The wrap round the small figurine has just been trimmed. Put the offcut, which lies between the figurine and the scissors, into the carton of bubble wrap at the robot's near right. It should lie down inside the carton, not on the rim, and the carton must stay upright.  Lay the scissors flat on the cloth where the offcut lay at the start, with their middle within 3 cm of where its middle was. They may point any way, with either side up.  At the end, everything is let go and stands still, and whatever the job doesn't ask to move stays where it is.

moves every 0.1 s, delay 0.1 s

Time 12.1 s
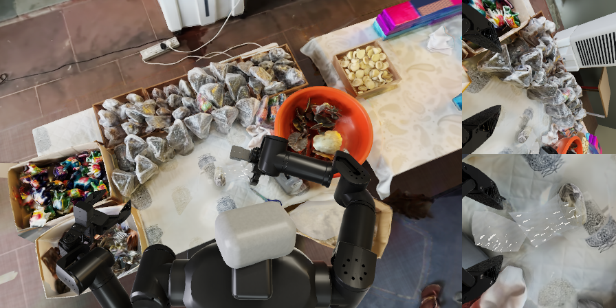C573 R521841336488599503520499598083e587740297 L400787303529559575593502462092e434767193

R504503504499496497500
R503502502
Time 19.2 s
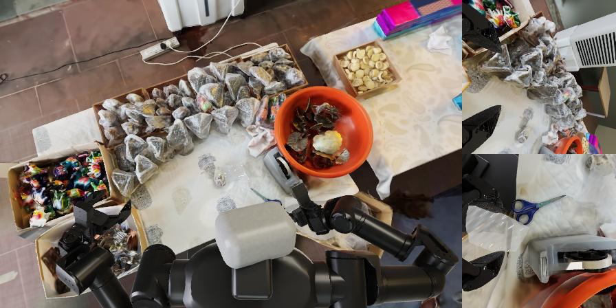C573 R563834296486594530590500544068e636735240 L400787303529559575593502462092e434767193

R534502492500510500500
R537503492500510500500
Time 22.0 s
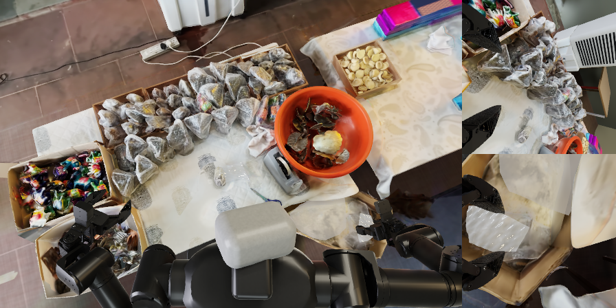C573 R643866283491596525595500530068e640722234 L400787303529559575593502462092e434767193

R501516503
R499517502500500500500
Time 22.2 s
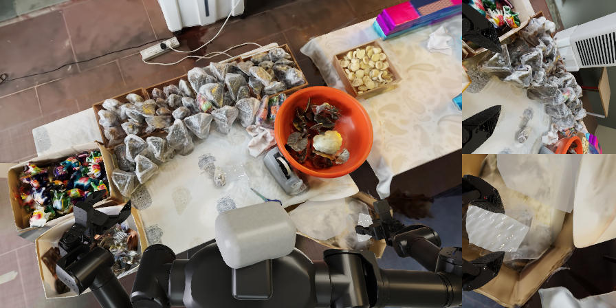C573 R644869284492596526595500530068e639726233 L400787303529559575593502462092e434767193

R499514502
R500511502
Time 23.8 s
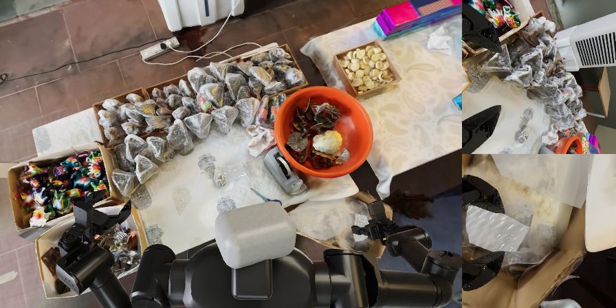C573 R643878284492596526595500530067e636736232 L400787303529559575593502462092e434767193

R501504501
R500504500
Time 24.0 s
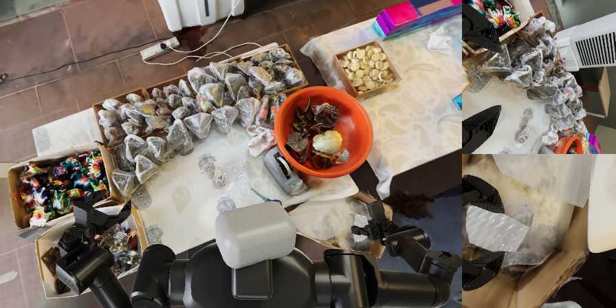C573 R643879285492596526595500530067e635737232 L400787303529559575593502462092e434767193

R500505500499500499500
R500506500
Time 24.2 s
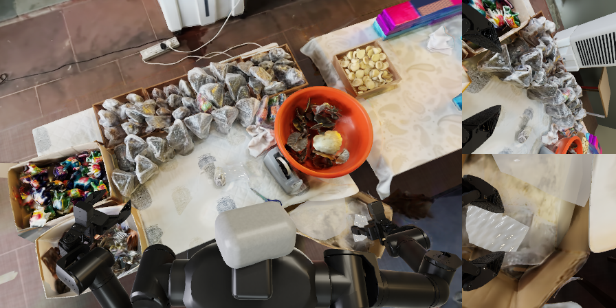C573 R643880284492597525595500530067e635738233 L400787303529559575593502462092e434767193

R500503502
R501504500
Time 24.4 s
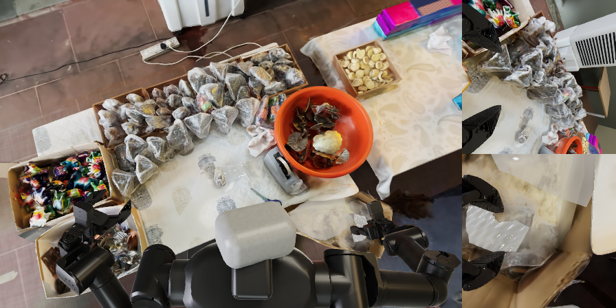C573 R644881284492597525595500530067e634739233 L400787303529559575593502462092e434767193

R500505500
R500506500
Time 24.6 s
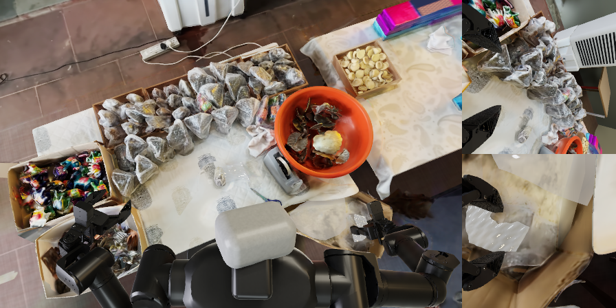C573 R644882284493597525595500530067e634740233 L400787303529559575593502462092e434767193

R500504500
R500504500
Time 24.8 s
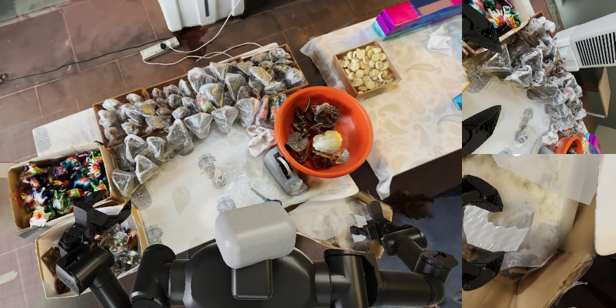C573 R644882284493597525595500530067e633741233 L400787303529559575593502462092e434767193

R500505500
R500500500
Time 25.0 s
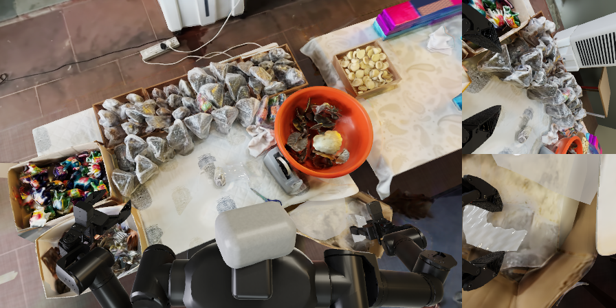C573 R644883284492597525595500530067e633742233 L400787303529559575593502462092e434767193

R500500500
R500500500
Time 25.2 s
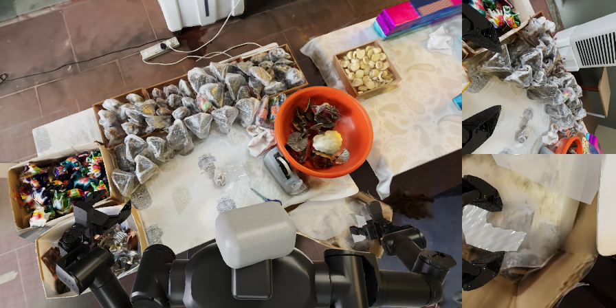C573 R644883285492597525595500531067e633742233 L400787303529559575593502462092e434767193

hold
hold
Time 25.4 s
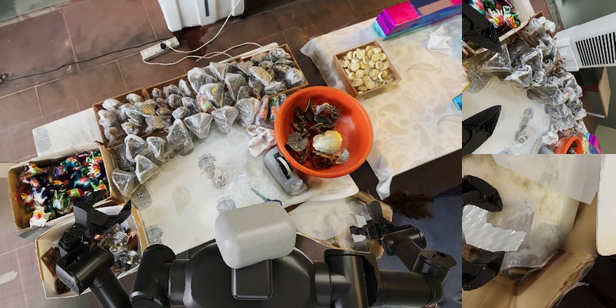C573 R644883285492597525595500530067e633742233 L400787303529559575593502462092e434767193

hold
R500500499500500500514
R500499499500500500511
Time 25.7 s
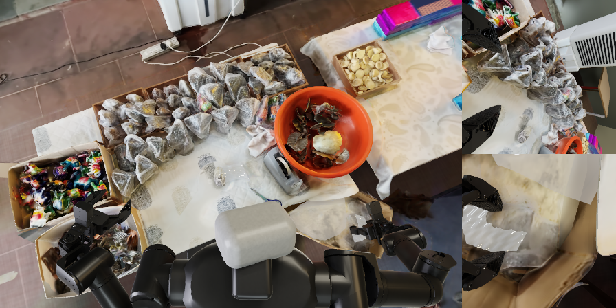C573 R644883285492597525595500531069e633742233 L400787303529559575593502462092e434767193

R500498499500500500514
R500497499500500500509
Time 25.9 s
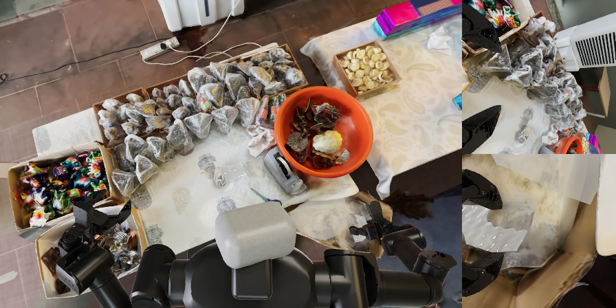C573 R643883284492597525595500531078e633742233 L400787303529559575593502462092e434767193

R501489500500500500505
R501482501
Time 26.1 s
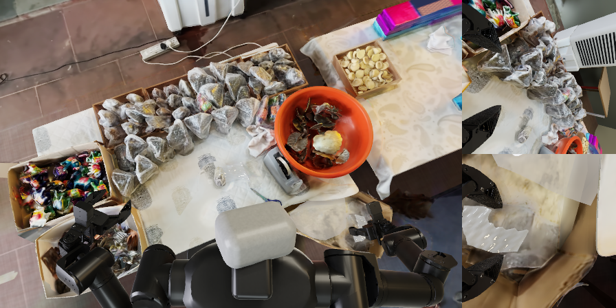C573 R643882284492597525595500530083e634740233 L400787303529559575593502462092e434767193

R502466501
R500454501
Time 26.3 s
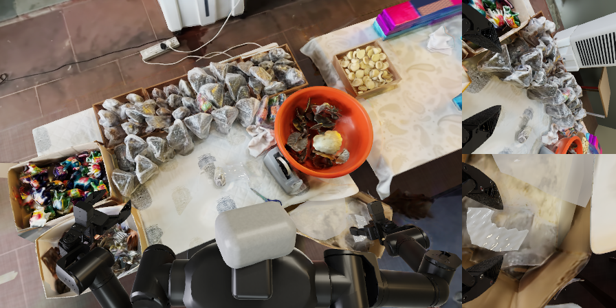C573 R643876284492597525595500530083e637733233 L400787303529559575593502462092e434767193

R501446501
R499445500
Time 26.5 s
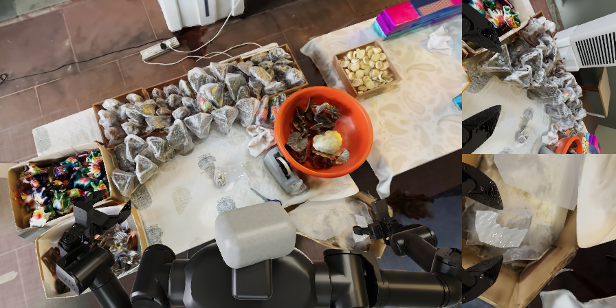C573 R644865285492596525596500530083e640722235 L400787303529559575593502462092e434767193

R495446499497496498500
R490447498495494495500
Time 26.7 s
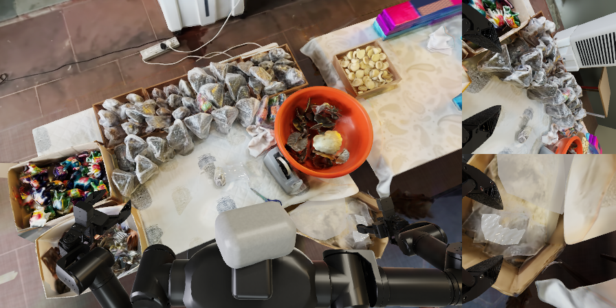C573 R644854285494597524595499531083e642709238 L400787303529559575593502462092e434767193

R475453503496493495500
R465459504496492496500
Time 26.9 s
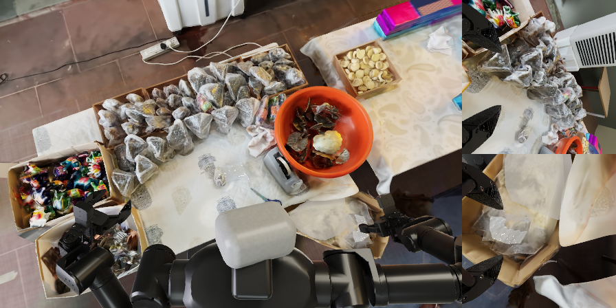C573 R641844284497598520593495536083e641699242 L400787303529559575593502462092e434767193

R459473507497493498489e494474514
R462484511499493498489e497489510
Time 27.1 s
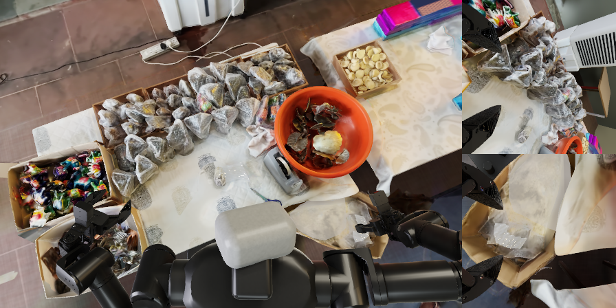C573 R633838286498598518591494540082e640693245 L400787303529559575593502462092e434767193

R462491507499493498491
R462494508499494499487
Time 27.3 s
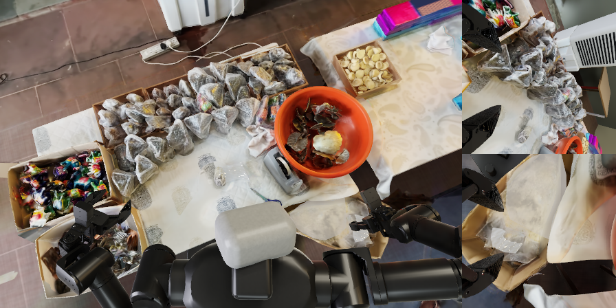C573 R626836286500599516589493545073e640692246 L400787303529559575593502462092e434767193

R460496509500494500490
R460497510501493500492
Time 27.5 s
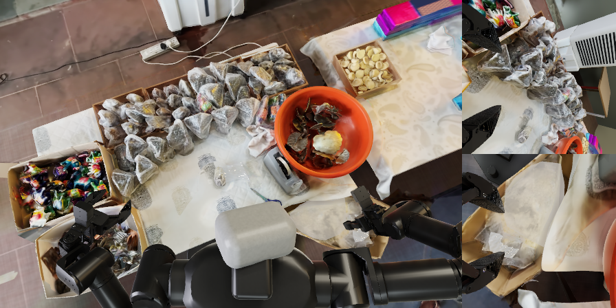C573 R619836287500599516587492548067e640694246 L400787303529559575593502462092e434767193

R460497509501493500488
R459497510501493500490
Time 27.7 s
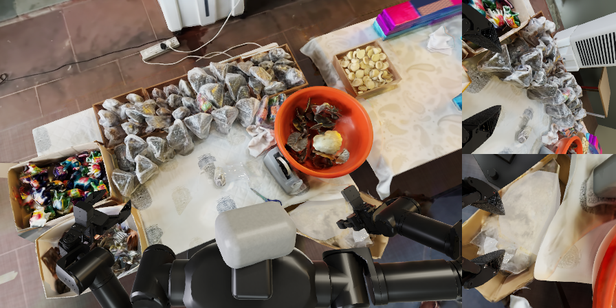C573 R611836288500599515585492552062e641699245 L400787303529559575593502462092e434767193

R460497510501494501492
R459497512502494502488
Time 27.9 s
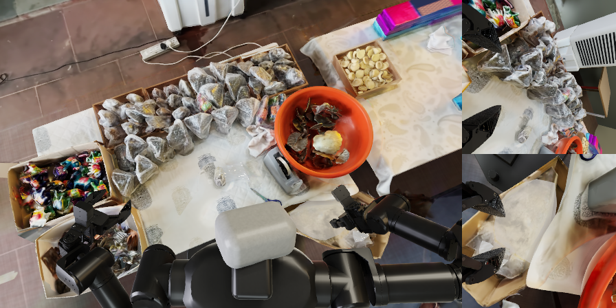C573 R604836289500599515582492556056e642707242 L400787303529559575593502462092e434767193

R460496512503494502490
R458495514504494503492
